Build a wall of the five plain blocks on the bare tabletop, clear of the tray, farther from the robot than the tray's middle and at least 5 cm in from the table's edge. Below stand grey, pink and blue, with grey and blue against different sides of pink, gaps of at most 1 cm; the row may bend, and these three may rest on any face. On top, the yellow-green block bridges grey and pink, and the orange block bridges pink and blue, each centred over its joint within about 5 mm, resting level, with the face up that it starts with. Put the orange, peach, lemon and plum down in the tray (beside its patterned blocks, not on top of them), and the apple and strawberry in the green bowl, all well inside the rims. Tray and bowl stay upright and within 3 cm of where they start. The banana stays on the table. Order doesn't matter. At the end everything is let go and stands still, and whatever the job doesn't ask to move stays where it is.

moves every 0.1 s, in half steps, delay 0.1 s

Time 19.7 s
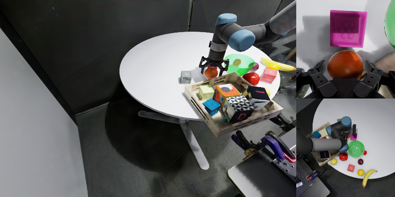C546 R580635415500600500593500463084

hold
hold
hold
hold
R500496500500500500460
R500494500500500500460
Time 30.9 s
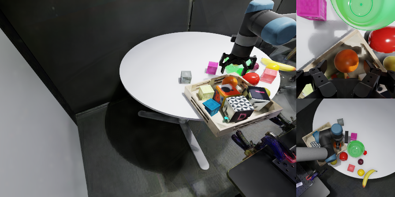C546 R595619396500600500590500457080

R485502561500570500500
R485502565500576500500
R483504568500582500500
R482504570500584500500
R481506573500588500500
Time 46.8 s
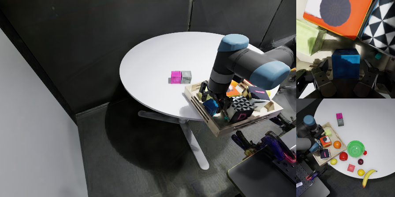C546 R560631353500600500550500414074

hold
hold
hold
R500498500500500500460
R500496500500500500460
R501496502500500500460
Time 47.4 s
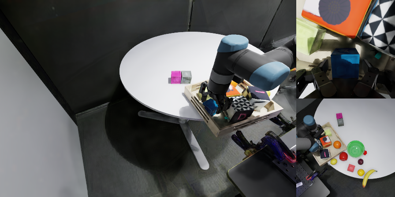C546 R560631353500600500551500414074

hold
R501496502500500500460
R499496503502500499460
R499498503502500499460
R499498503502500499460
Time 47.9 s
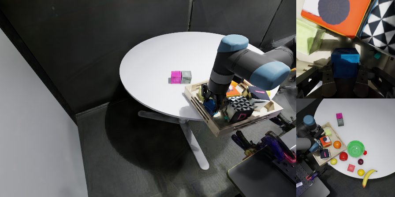C546 R560631353500600500551500414042

R499498503500500500460
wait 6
R501484504
R504450507
R509406508
R517364507
R520346504
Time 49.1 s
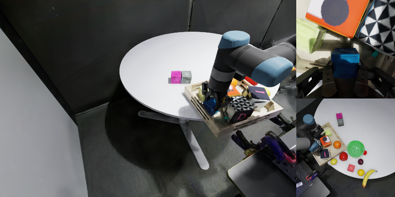C546 R560625353500600499551499414042

R521362500
R516398499
R511434501
R508462504
R504478505
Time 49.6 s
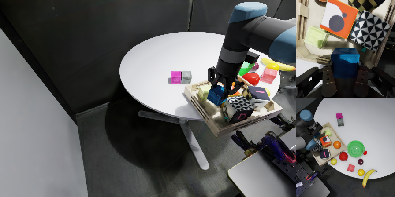C546 R563609352500600499551499414042

R502488506
R500490508
R500494506
R500496506
R499498504
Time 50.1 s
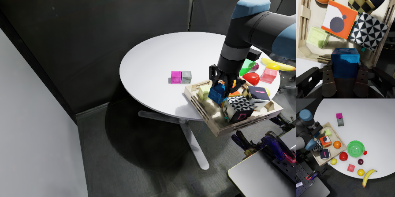C546 R563607352500600499551499414042

hold
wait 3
R495500506500502500490
R482498529500508500490
R461494562500516500490
R437490601500524500490
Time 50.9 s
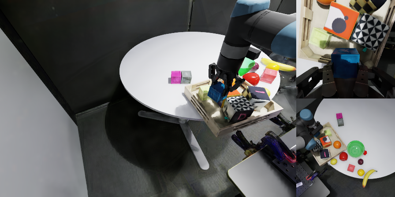C546 R562607355500600500549500413042

R410490637500534500490
R386494667500542500490
R366502688499548498490
R353514701497554499490
R343528704497556499490
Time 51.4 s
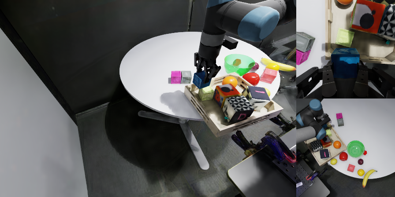C546 R546605379500600501530501405042

R343540695497558499490
R347550682497556499490
R357558660499552498490
R372560634499546498490
R394556604500538500490
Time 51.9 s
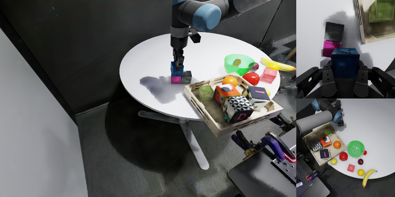C546 R522611410500600500499500400042

R422546572500528500490
R448534543498518501490
R469524520497510499490
R483516507
R489512499
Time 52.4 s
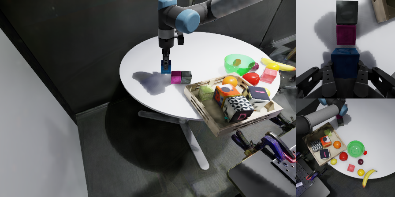C546 R515615417499600501489501401042

R494510495
R496510495
R498508494
R499506496
R499504498
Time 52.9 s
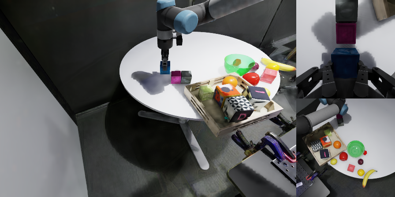C546 R514616417500600500489500401042

hold
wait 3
R503532501
R507594502
R510626499
R510612499
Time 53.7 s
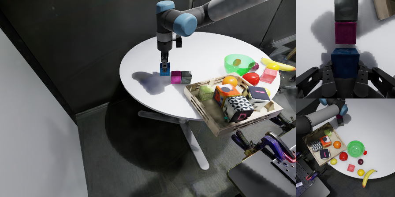C546 R514622417500600500489500401042

R510582499
R508548500
R506526500
R506514500
R506508500
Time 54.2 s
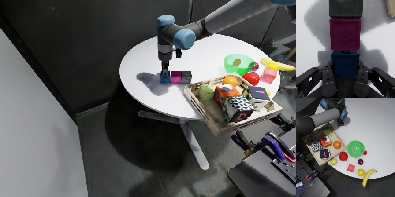C546 R515632416500600500489500401042

R504502501
hold
hold
hold
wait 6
R503494501500500500526
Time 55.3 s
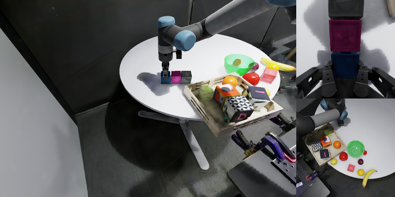C546 R515632416500600500489500401042

R503492501500500500526
R503492501500500500526
R503492501500500500526
R503492501500500500526
R500490500500500500513
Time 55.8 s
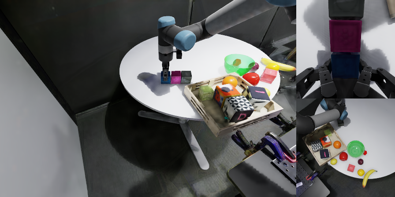C546 R515633417500600500489500401068

R500490500
R498490501
R498490501
R498492501
R498494501
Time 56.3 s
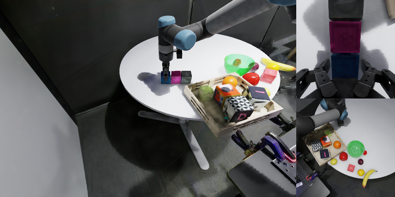C546 R515632416500600499489499401068

R498496501
hold
hold
R498486501
R498456501
R498442501
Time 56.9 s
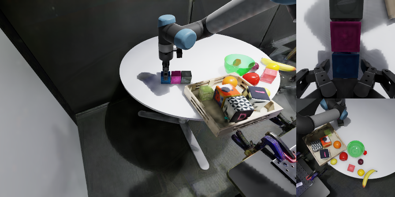C546 R515629417500600500489500401068

R498448501
R498462501
R498478501
R498488501
R500494500
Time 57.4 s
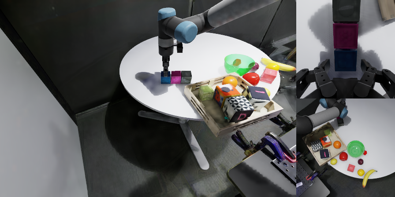C546 R515624417500600500489500401068

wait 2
R500504500
R500504500
R500504500
R500504500
R499504498
R499504498
R499504498
R509504495
R531502484500498500500
R563498468500494500500
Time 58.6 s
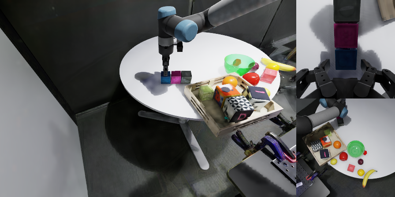C546 R516624416500600500490500401068

R602492445500488500500
R639486421500484500500
R667484396500480500500
R685486374500478500500
R692488355502476499500
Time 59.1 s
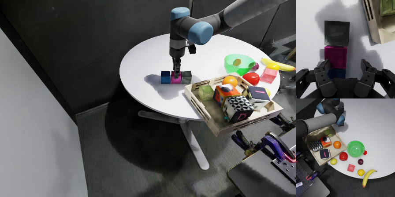C546 R533623405500600500497500400068

R684492344502478499500
R668496345502480499500
R641498360500482500500
R606500390500486500500
R569500426500492500500
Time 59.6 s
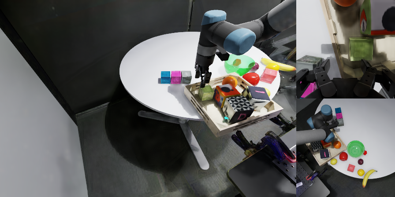C546 R558623383501600500508500400068

R541498456
R521498479
R512496492
R508496498
R504496501
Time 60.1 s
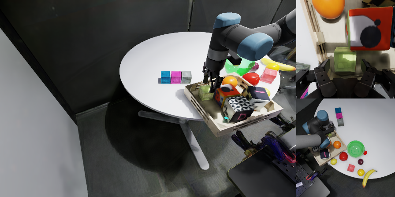C546 R563623378501600500510500401068

R503496501
hold
hold
hold
hold
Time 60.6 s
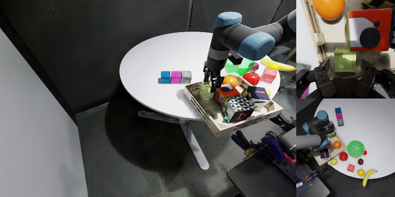C546 R563622378500600500510500401068

hold
R500518500
R502550499
R502566499
R504562499
R504546499
R501530497
R501518497
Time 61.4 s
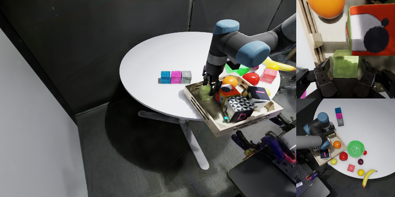C546 R564629378500600501510501401068

R501512497
R501510497
R501508497
R501506497
hold
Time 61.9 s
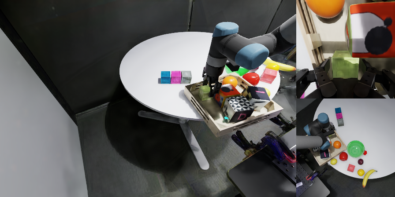C546 R564631378500600500510500401068

hold
hold
hold
hold
R498496501500500500460
R498494501500500500460
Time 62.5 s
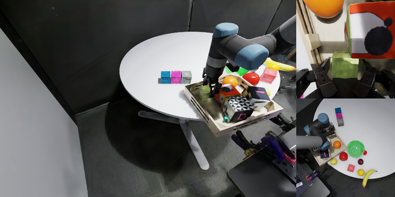C546 R564631378501600500510500401068

R498494501500500500460
R498494501
R499494503502500499460
R499494503502500499460
R499496503502500499460
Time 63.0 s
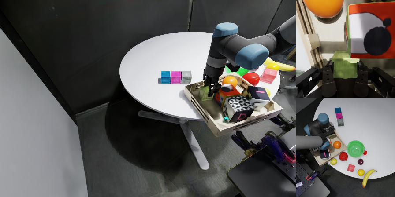C546 R564631378501600500510500401042

R499496503500498500460
R498496501500498500460
R498496501
R498498501
R494474506
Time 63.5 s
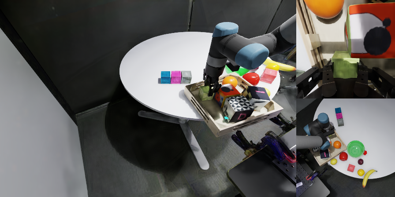C546 R564630378501600500511500401042

R487418512
R481360514
R483344512
R487374506
R492416502
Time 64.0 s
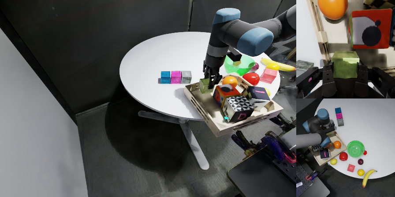C546 R562615380501600500511500401042

R496454499
R497478499
R497490499
hold
hold
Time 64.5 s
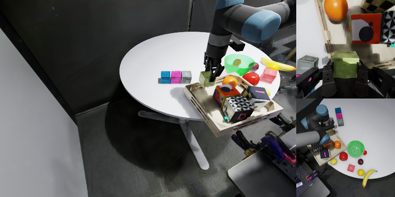C546 R561609380501600500511500401042

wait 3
R495502512500502500490
R478500538500508500490
R455502577500514500490
R429504616500520500490
R408510648500526500490
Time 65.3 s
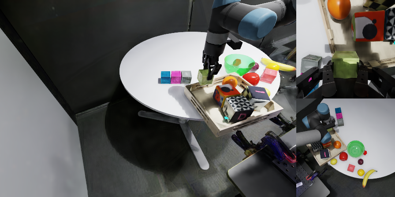C546 R558608386501600500507500400042

R393516663500528500490
R391522662498530501490
R398526645498526501490
R419526611497522499490
R445522572497514499490
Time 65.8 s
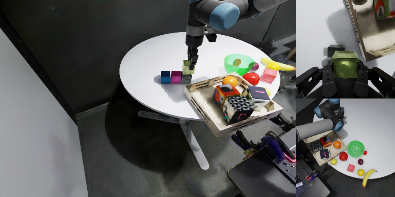C546 R543610409500600500493500400042

R469518541497508499490
R485514519
R494512508
R499510503
R500510500
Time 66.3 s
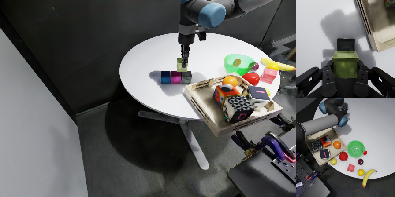C546 R538611414501600500489500401042

R500508500
R501506497
R501504497
hold
hold
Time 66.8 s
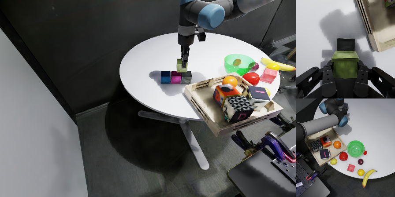C546 R539612414501600499489499401042

hold
R500512500
R500534500
R498546501
R500542500
R500530500
R500518500
R500510500
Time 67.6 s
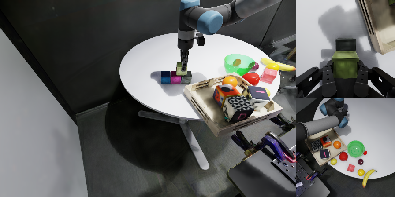C546 R538617414501600499489499401042

R500504500
hold
hold
R500496500502500499529
R500492500502500499529
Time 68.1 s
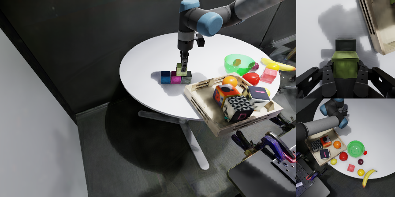C546 R538618414501600499489499401042

R500492500500500500529
R500492500500500500529
R499492503501500502529
R499492503501500502516
R499492503
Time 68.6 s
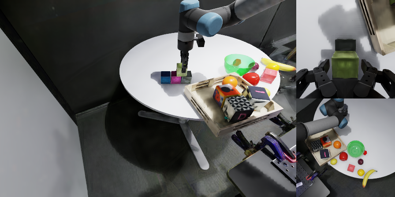C546 R538618414501600499489499401071

R499492503
R501492502
R501492502
R501494502
R503496501
hold
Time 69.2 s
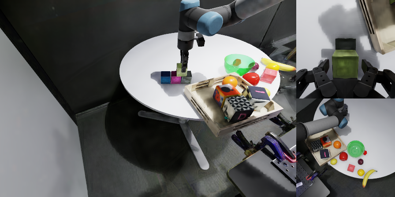C546 R538617414500600500490500401071

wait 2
R500488500
R500462500
R500448500
R498452501
R499464503
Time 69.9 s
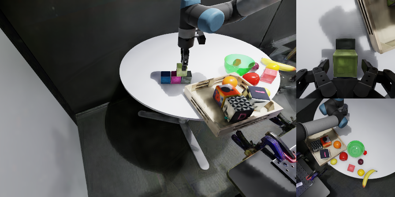C546 R539612414500600500489500401071

R499478503
R499488503
R499492503
R499496503
hold
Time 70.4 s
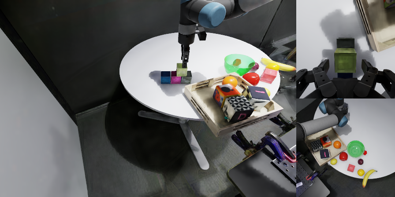C546 R538610414500600500489500401071

hold
hold
R511502501
R544500501502498499500
R593498503503496501500
R652496499505492503500
